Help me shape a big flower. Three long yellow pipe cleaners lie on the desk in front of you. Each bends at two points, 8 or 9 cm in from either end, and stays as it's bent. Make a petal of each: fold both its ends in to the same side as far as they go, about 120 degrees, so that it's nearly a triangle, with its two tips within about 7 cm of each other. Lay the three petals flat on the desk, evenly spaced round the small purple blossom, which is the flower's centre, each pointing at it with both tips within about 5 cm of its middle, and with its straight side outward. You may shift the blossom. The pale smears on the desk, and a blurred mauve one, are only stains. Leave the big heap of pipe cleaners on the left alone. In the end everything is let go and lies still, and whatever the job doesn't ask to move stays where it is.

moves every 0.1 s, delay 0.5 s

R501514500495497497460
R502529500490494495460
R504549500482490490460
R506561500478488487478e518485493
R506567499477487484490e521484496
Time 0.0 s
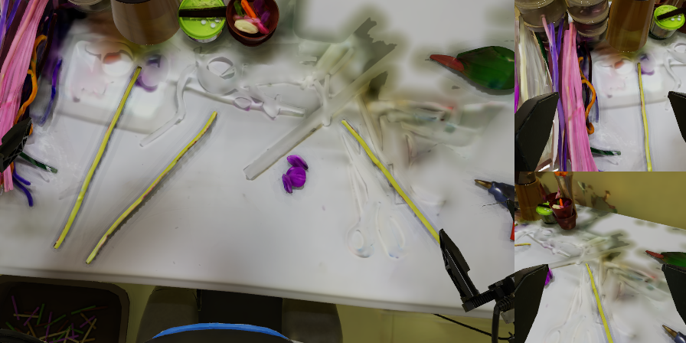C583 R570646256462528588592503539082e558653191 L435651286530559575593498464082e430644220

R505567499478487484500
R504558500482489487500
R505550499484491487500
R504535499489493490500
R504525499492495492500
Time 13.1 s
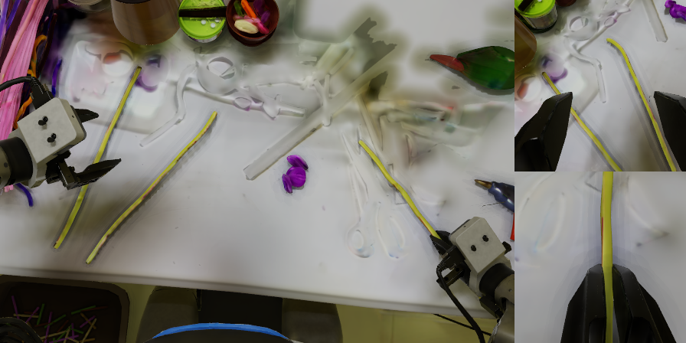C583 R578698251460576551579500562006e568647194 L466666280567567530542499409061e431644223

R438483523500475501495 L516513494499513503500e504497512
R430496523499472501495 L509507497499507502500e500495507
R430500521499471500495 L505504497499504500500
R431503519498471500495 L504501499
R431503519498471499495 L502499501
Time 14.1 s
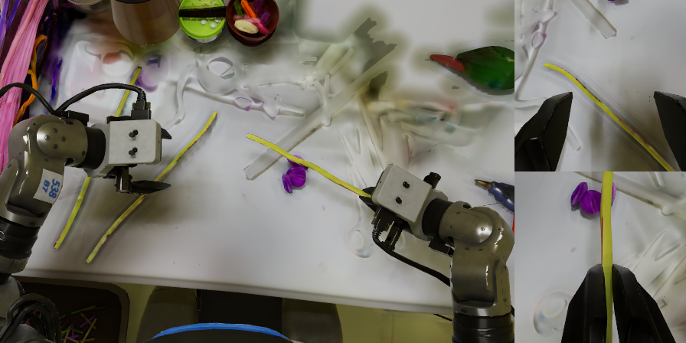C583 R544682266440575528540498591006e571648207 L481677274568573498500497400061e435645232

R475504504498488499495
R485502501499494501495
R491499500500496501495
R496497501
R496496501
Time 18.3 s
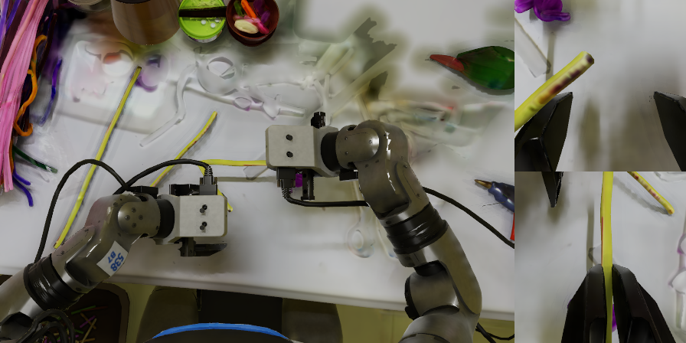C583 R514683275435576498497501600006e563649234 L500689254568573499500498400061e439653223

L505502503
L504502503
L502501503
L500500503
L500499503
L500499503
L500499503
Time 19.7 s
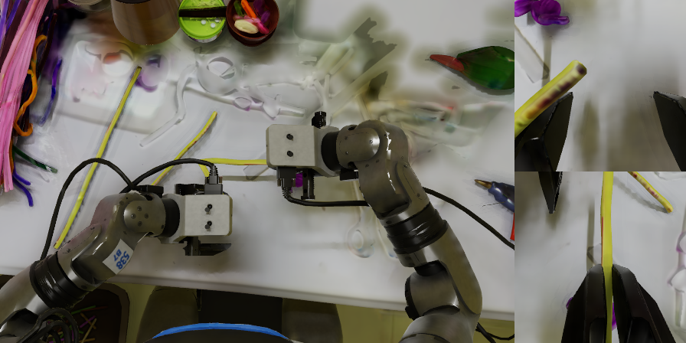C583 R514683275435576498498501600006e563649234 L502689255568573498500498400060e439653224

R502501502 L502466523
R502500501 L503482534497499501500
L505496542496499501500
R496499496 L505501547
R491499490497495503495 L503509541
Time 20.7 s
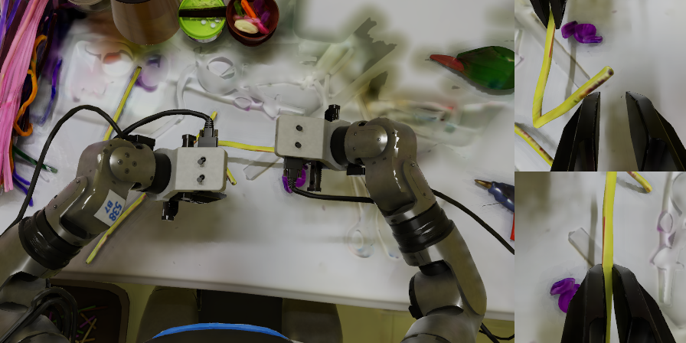C583 R520685280440580508508497600007e564648234 L500678268568573492495493400018e441648236

R481495482496489506493 L501498510505497499500
R482496482496490506493 L502497510505497499500
R482496482496490506493 L502497509505497499500
R482496482496490506493 L502496510505497499500
R482496482496490506493 L502496510505498499500
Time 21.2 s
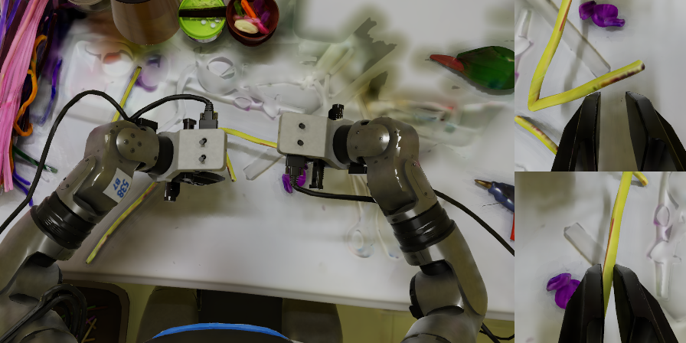C583 R520684280440580508508497600008e564648235 L499685272567574493497493400018e444649238

R482496482496490506493 L502496509505498499500
R483497482496490506493 L502495509505498499500
R483497482496490506493 L502495512505498499482
R483497482496490506493 L502495514505498498482
R483497484496491506493 L503495512504499498494
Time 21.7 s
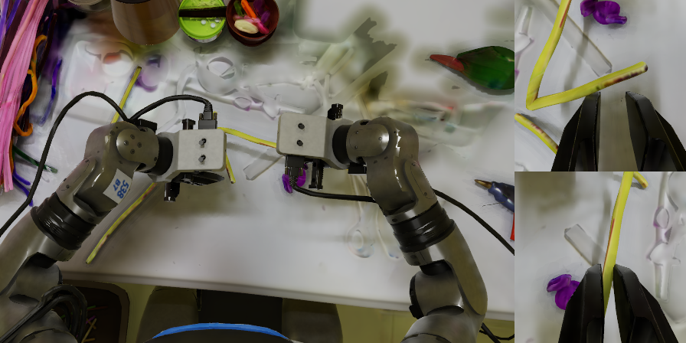C583 R519684280440579508508496600008e564648235 L499685272567574494498493400018e444649238

R484497485496492505493 L504494510504499498500
R484497485496492505493 L504494509504499498500
R484497485496492505493 L504494509504499498500
R484497485496492505493 L504494509504499498500
R484497485496492505493 L504493509504499499500
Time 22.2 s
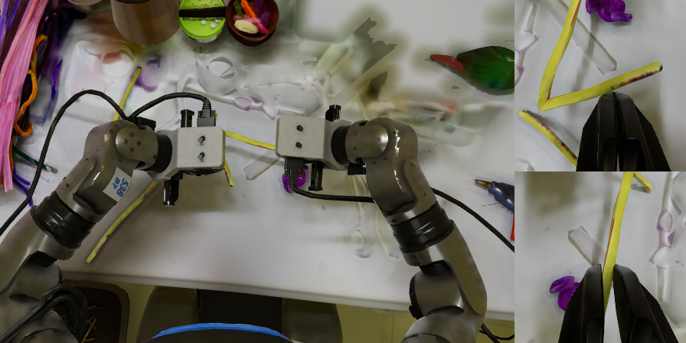C583 R519684280439579506506497600008e564648234 L499686273567574495499494400000e444649238

R484497485496491505493 L503493508505499499500
R484497484496491506493 L503493508505499499500
R484497484496491506493 L504493508505499498500
R485497484496492505493 L504494508504499498500
R485497484496492505493 L504494508504499498500
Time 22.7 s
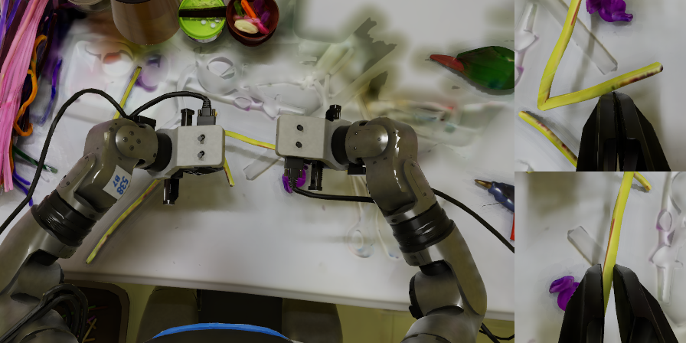C583 R519684280439579506506497600008e564648235 L499686274567574494499494400000e444649238

R485497484496492505493 L497495501504499498522
R485497484496492505493 L491496494505499498522
R485497484496492505493 L487495488505499497517
R487499485496493505493 L484495488505498498500
R491500489496495503493 L484491489504498498500
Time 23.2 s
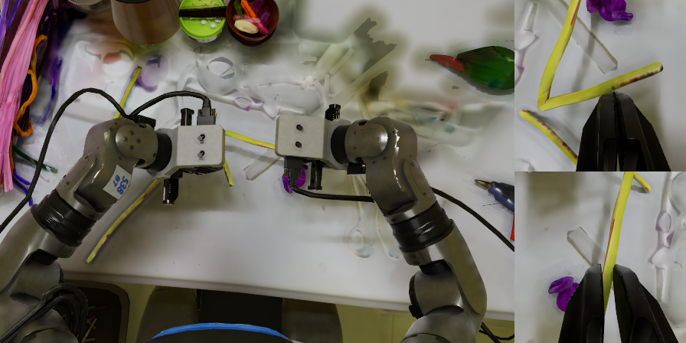C583 R519684280439579506506496600008e564648235 L498686274566575494499494400000e444649238

R496500494498497502493 L485487489503499499500
L492474496
R502500502 L499464502
R502501503 L512472513
R502501503 L519486521
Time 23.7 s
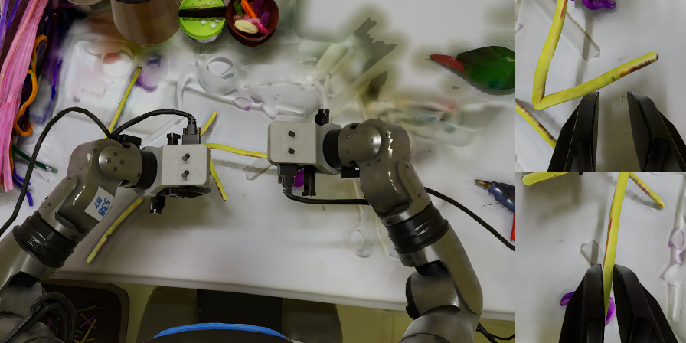C583 R514683276435576499498500600007e563648235 L493686267567574497499496400021e439649232

R502500503 L518501519497498500500
R502500502 L511508515496498502500
L503507509497498502500
L499504505498498502500
L496503501
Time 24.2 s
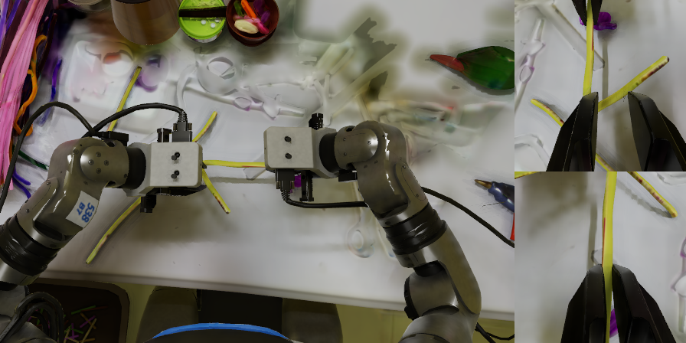C583 R514683274435575496496501600006e562649234 L495675270569572500498501400022e437646233

L497501501
L497500500
L497500500
L498500501
hold
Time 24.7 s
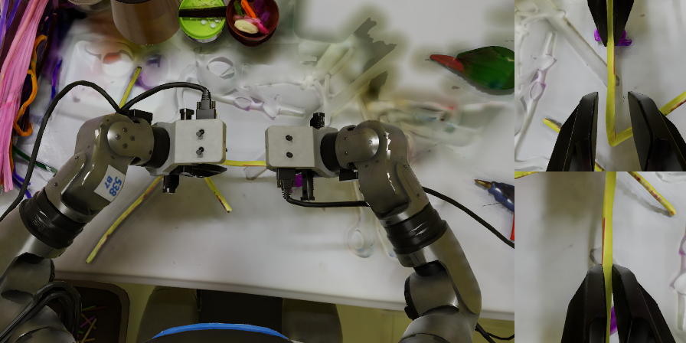C583 R514683275435576497497501600006e563649234 L500676275569572499500499400022e443646240

hold
L504510500500501500500
L510519500
L510525499
L505525499
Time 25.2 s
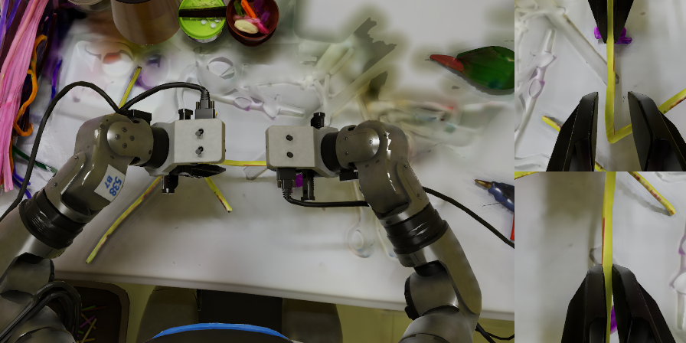C583 R514683275435576497497501600006e563649234 L499676275568573498500498400022e443647240

L501516499
L501508498
L502503498
L502502498
L502502498
L501502498
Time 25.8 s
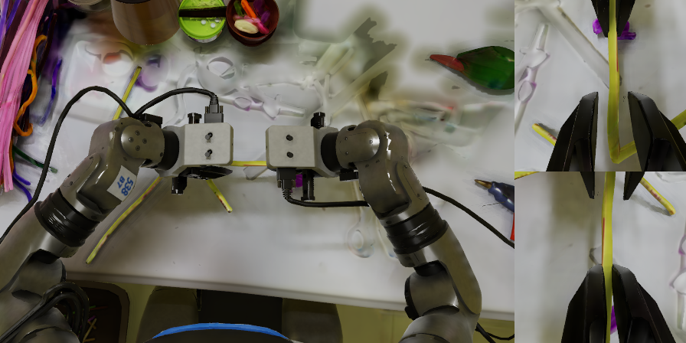C583 R514683275435576497497501600006e563649234 L502683275568573498499498400022e445649239

L501502499
hold
hold
hold
hold
L500500499500500500478
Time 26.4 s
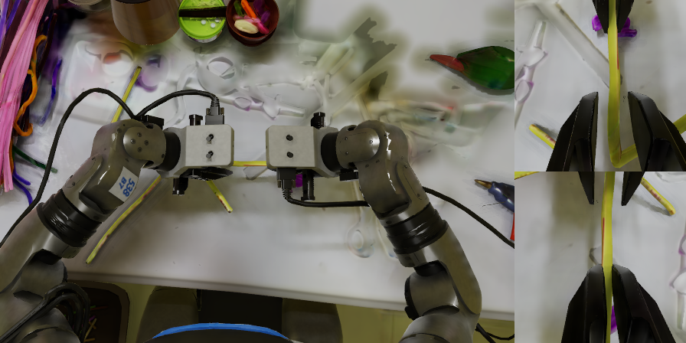C583 R514683275435576497497501600006e563649234 L502684275568573498499498400022e445649239

L500500499500500500478
L500500499500500500490
L500500500500500500494
L500500500500500500494
L500500500500500500494
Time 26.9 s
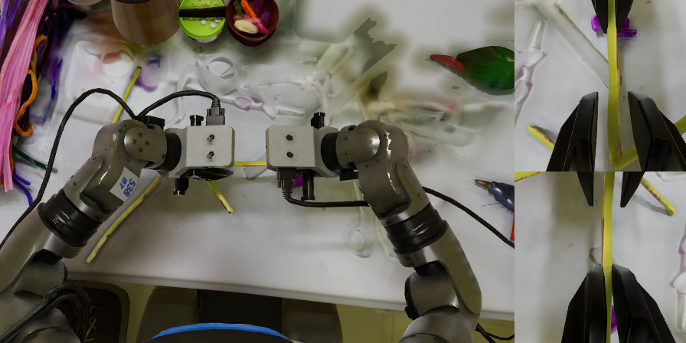C583 R514683275435576497497501600006e563649234 L502684274568573498499498400011e445650239

R500500500500500500540
R500500500500500500540
R500500500500500500540
R500500500500500500526
R500500500500500500513
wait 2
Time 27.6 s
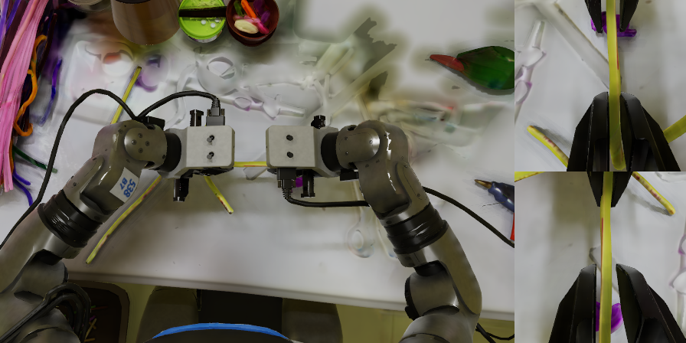C583 R514683275435576497497501600034e563649234 L502684274568573498499498400007e445650239

hold
hold
R514502499
R528504499
R542506496
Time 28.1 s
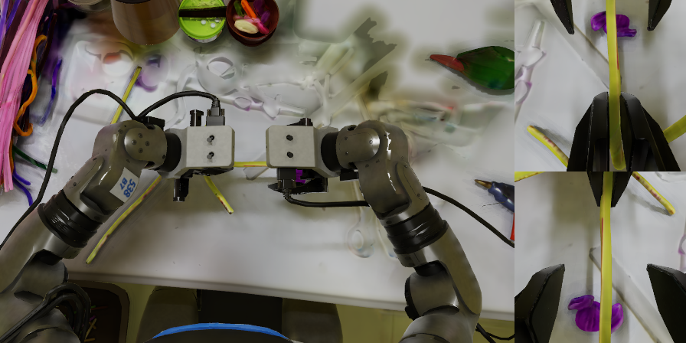C583 R514683275435576497497501600059e564648234 L502684274568573498499498400007e445650239

R545505493
R535502475
R522499459e526488461
R495495452e520491460
R475492455502498502500
R455494467501499503500
R451497477
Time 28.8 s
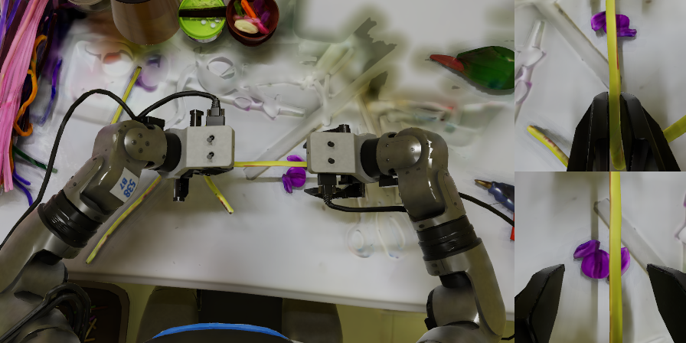C583 R531687271436577498499502600059e569646227 L502684274568573498499498400007e445650239

R457501491
R466504497
R480509499
R485511498 L503498498
R490508496499497502500 L505497498
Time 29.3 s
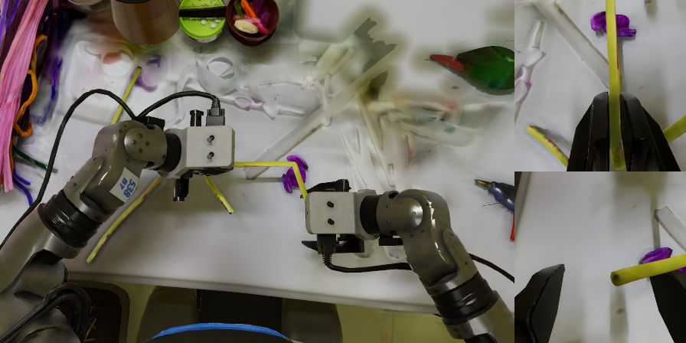C583 R524685255434575498498501600059e574645216 L502684274568573498499498400007e445650239

R492503497500497502500 L505497497500502498494
R493499496500498502500 L506497496500503498494
R493498497500498502500 L506497496500503498494
R493498497500498502500 L506496496500503498494
R493498497501498502500 L506496496500503498494
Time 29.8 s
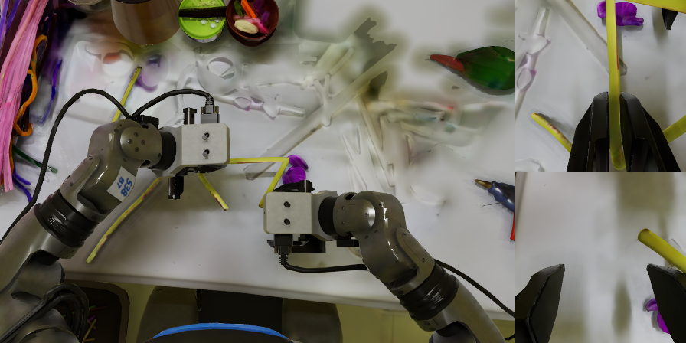C583 R514688256436577499500501600059e569649220 L500685276566575500502498400007e445649239

R494498497501498502500 L506497496500503497494
R494498497501498502500 L506497497500503497494
R494498497500498502500 L506497497500503498494
R494498497500498502500 L506497496500502498494
R494498497500498502500 L506497496500502498494
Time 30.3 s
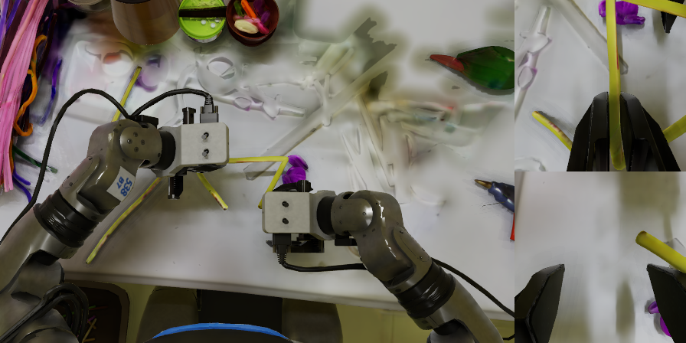C583 R514689256437577498499502600059e569650220 L499685276566575500502499400007e444649238

R504495492500498502500 L506497497500502498494
R515493487500498502500 L506497497500502498494
R530482495 L505498497
R540474508
R544469517500501501500 L498502505502490501494
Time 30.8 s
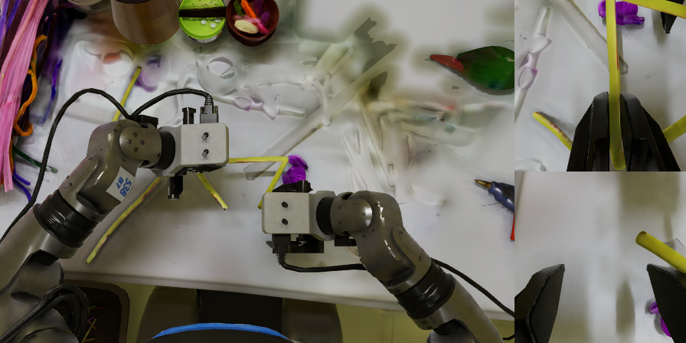C583 R514689256437577498499502600059e570649219 L499685276566575501502499400007e445649238

R543471518 L499503509504481501494
R537475515499502500500 L500502515508468502494
R532479514 L499501520511461504494
R523484510 L496502521512457506494
R518488508e508483503 L494502522512456508494
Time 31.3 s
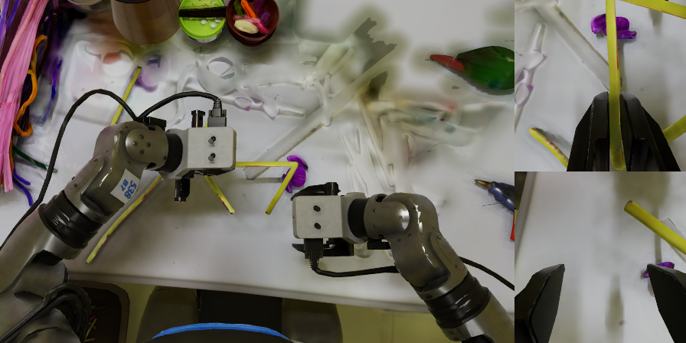C583 R527682256436577498497500600059e575643216 L503684274568573500501499400007e446651237

R511493504e507484501 L491504520510460510494
R506497501 L489506517508465510494
L490512510505479508494
R502500500 L492519504502489506494
R503500500 L495514502501496504494
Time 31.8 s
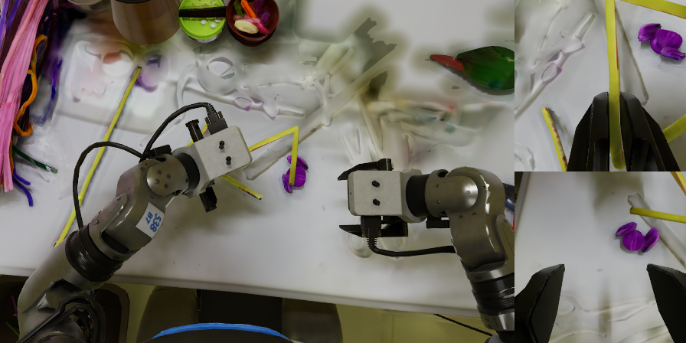C583 R539674261436577498497500600059e579637217 L505686281555572543551512415007e454659231

R503500500e503493500 L499507500
R503500500e503494500
hold
L500502499
L500502499
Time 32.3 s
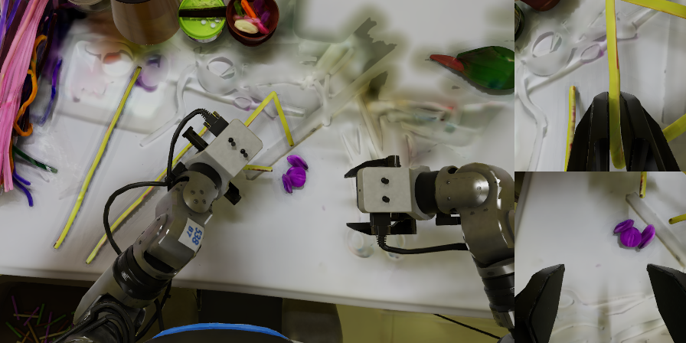C583 R539673262436577498497501600059e581634218 L502689285532572561573522436007e465664227

L501502498
L502501498
hold
hold
hold
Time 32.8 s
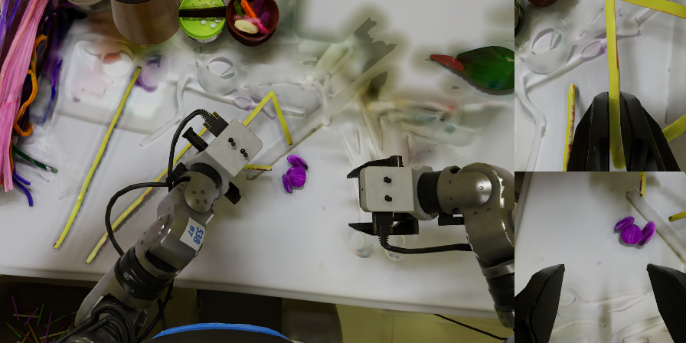C583 R540673261436577497498502600059e581633218 L502690286531572562574523436007e465664226

hold
L500509501499501499494
L500519503498503498494
L500523503498502498494
L500521501
L501512500
L501504501
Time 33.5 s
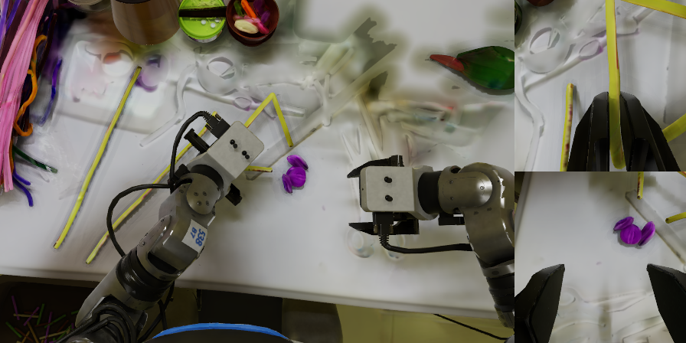C583 R540673262436577498498501600059e581633218 L502691285531572562573523436007e465664226

hold
hold
hold
hold
hold
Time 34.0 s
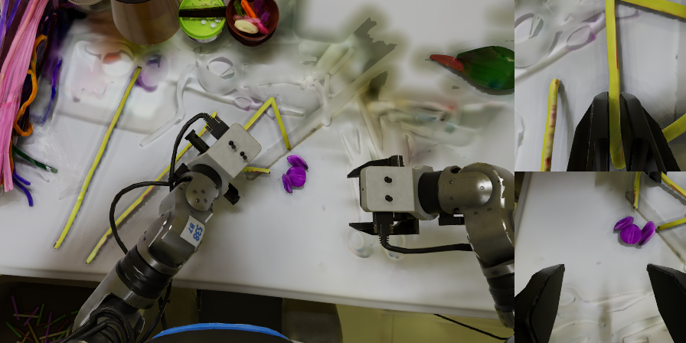C583 R540673262436577498498502600059e581633218 L503698286533573560572522434007e464664224

hold
hold
hold
hold
hold
hold
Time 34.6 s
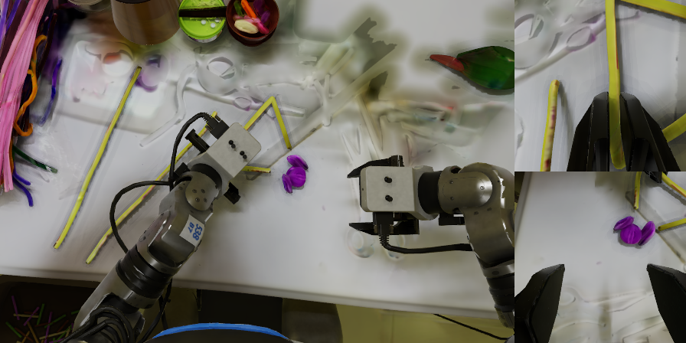C583 R540673262436577498498502600059e581633218 L503698286533573560572521434007e464664224

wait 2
L499501499500500500518
L499501499500500500518
L500501499500500500514
L501502497
L500502497
L500502498
L501502498
L501502497
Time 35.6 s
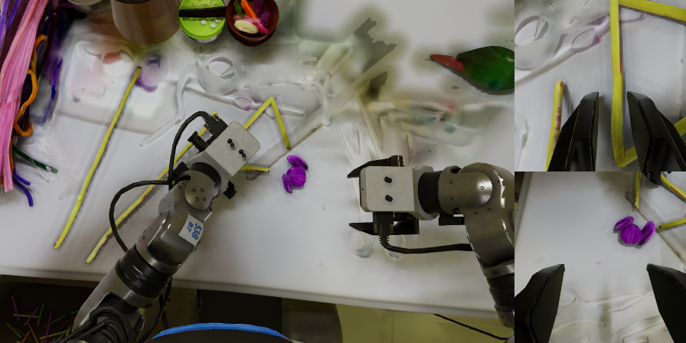C583 R540673262436577498498502600059e581633218 L502698287533572561573522435023e464664224

L500502497
L500487497
L501472498
L488460490499501499500
L477454485499501497500
L460471472496500495500
L450487465494500493500
L447496462494500492500
L449494466497501492500
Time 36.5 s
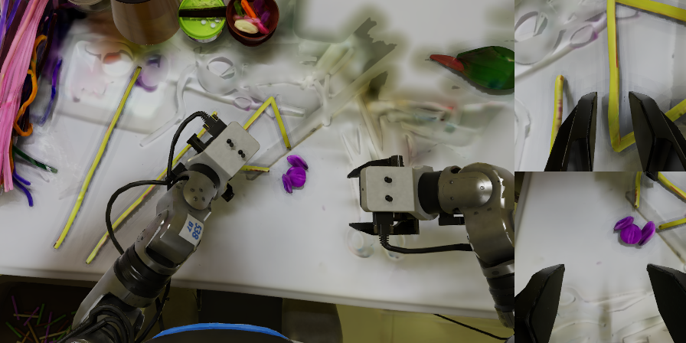C583 R540673262436577498498502600059e581633218 L502692284533575558572519434023e461664223

L456491475499501493500
L460491481501501494500
L472490490502501495500
L478493494503500497500
L487494501503500499500
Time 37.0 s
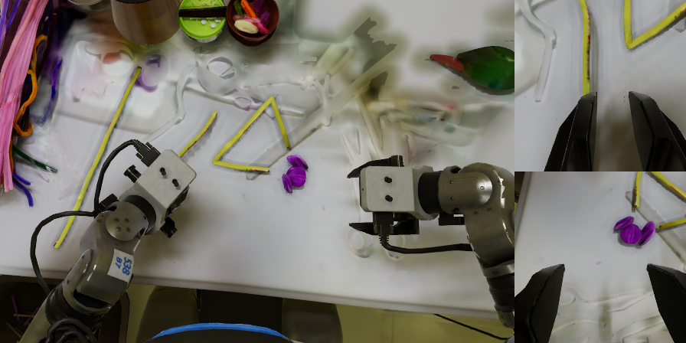C583 R540673262436577498498502600059e581633218 L479689267538580546574504433023e447660213

L493495502503500501500
L496496504503501501500
L497496503503500501500
L497496503503500501500
L497497502
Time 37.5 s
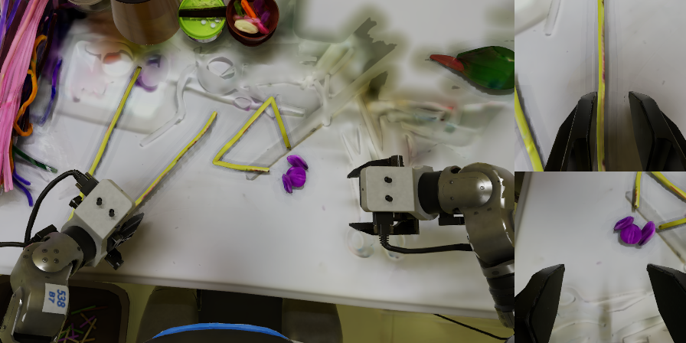C583 R540673262436577498498502600059e581633218 L468688259543579544574496433023e440654199

L499497502
L500498502
hold
hold
hold
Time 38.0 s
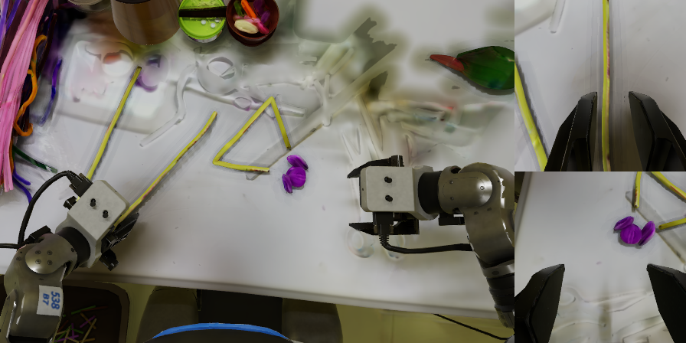C583 R540673262436577498498502600059e581633218 L467688260543578545574497433023e439654198

L502509503500501500505
L505518506500501500505
L505525506
L504526504
L502521502
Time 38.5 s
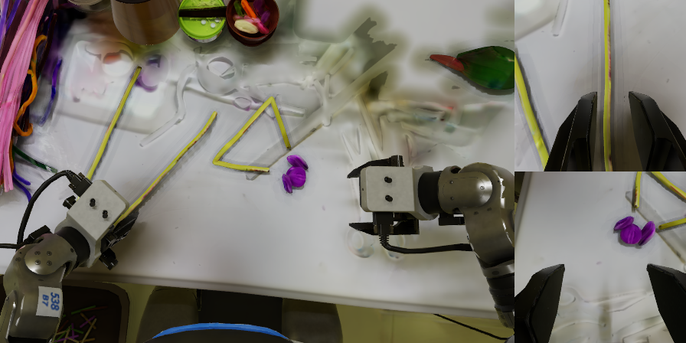C583 R540673262436577498498502600059e581633218 L467687260543578545574498433023e440654198

L502517501
L502510500
L502505500
L501502500
L501502500
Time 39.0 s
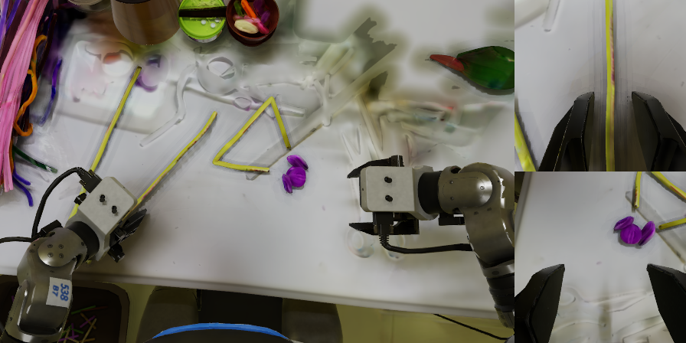C583 R540673262436577498498502600059e581633218 L468695262544578545573498432028e441655199

hold
hold
hold
hold
hold
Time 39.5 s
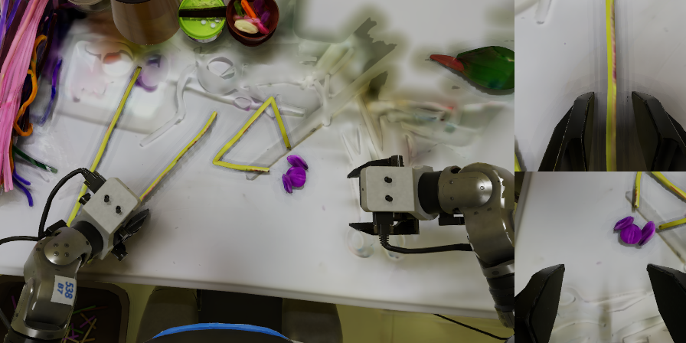C583 R540673262436577498498502600059e581633218 L468698262544578545573498432028e442656199

L500500500500500500472
L500500500500500500472
L500500500500500500485
hold
hold
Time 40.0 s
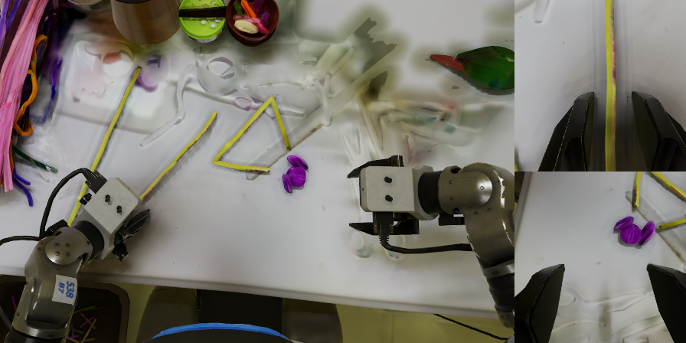C583 R540673262436577498498502600059e581633218 L468698262544578545573498432028e442656199

hold
hold
hold
R488505504
R476510507
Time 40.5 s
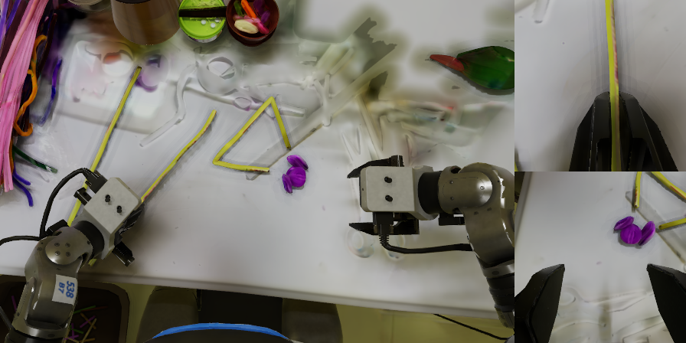C583 R540673262436577498498502600059e581633219 L468698262544578545573498432005e442656199

R473512507 L500487500
R479512504 L501473500
R489508502 L512461501500509501496
R494504501 L523458501499518501496
R498501501 L537473499497529502496
R498499501 L546491495494534502496
R498499501 L549503494494537504496
R498499501 L547508493494536505496
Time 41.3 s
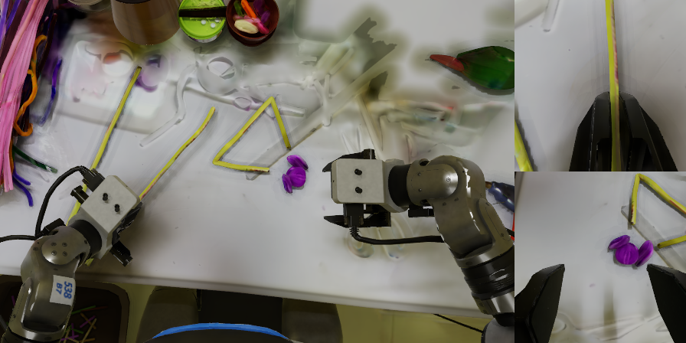C583 R532676264435576497498502600059e579637222 L469691263544578545572500430005e440655204

L539509493495532504496
L531509495495526504496
L522507496497519503496
L516504498498514503496
L507503499499507502496
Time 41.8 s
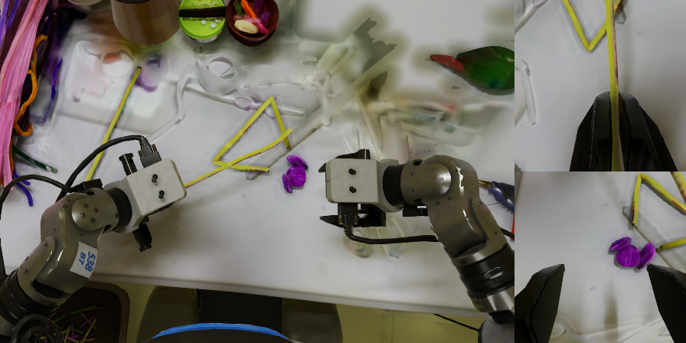C583 R531677264436577497498502600059e578637223 L489682265557580518529501404005e437651223

L503500501
L499499502
L500498503
L500498503
L500498503
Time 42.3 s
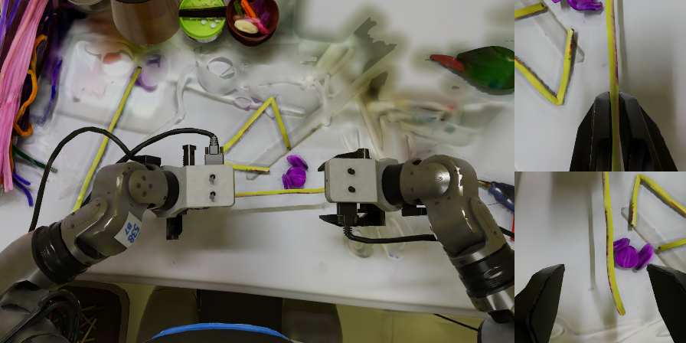C583 R531677264436577497498502600059e578637223 L499685263556583498500498400005e441649235

L500498503
L500498503
L500499502
hold
hold
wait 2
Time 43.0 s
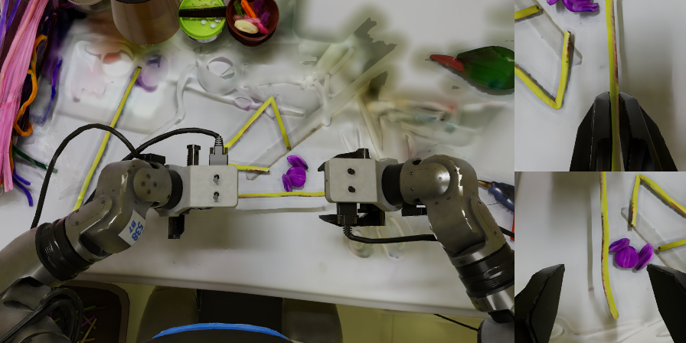C583 R531677264436577497498502600059e578638223 L499685263555583498500498400005e442649235

R500514503
R500527507
R503533520
R506531531
R502520541
R498513544
R483507538
R470507529
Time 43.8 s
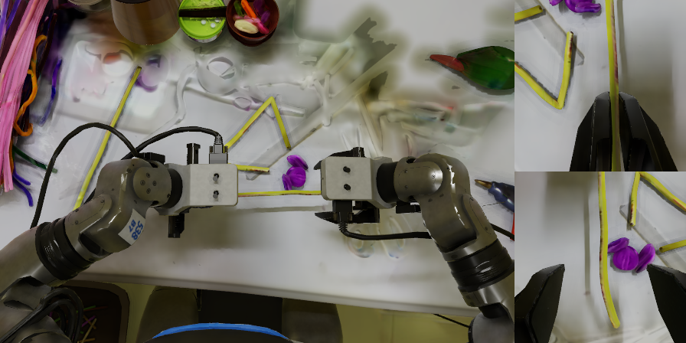C583 R530681266435576498498501600059e575640225 L499685263556583499500498400005e442649236

R462505512
R463504502
R473503495
R478502493
R487500495
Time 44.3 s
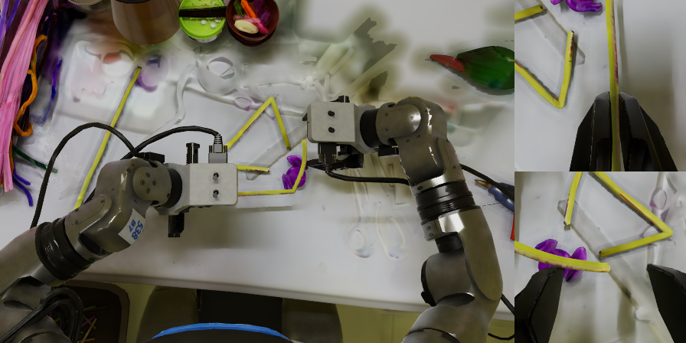C583 R523687285435576498497500600059e564643240 L498685264555583499501498400005e442649236

R489499495 L502499500
R490498496500498502500 L502499500
R491498497500498502500 L502498500
R491498497500498502500 L503498500
R491498497500497502500 L503498500
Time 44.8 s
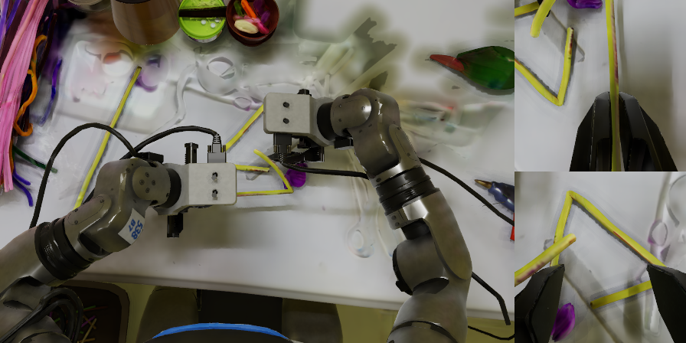C583 R515689286437578499500502600059e558644244 L498685263555584498501497400005e442649236

R492497497500497502500 L503498500
R493497497500498502500 L502499500
R502496503500498502460 L502499501
R511494510500498502460 L502498501
R513480511500499502473 L502499499
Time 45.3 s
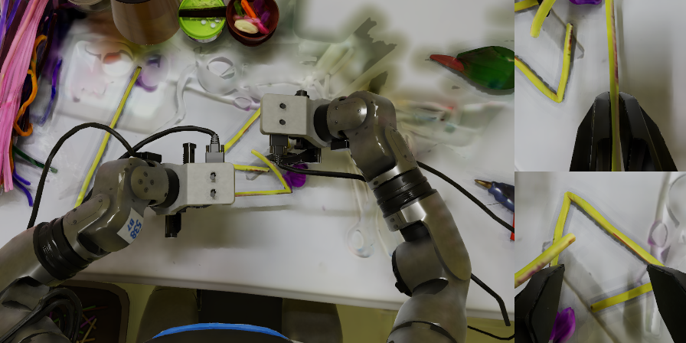C583 R514689286438578500501501600059e558645243 L497685263554584498501497400005e442649236

R513468507500500501492 L497501500
R504467490 L497501500
R495473476500498502500 L498501500
R491484463500498502500
R490490459500497502500
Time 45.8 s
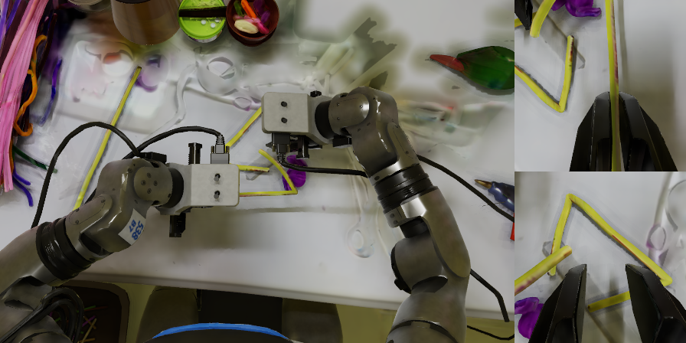C583 R516687288437577498498501600021e559644243 L499684263556583499499499400005e442649236

R490493459501498502500
R490495460501498501500
R493503471
R496512482501499500500
R500517493
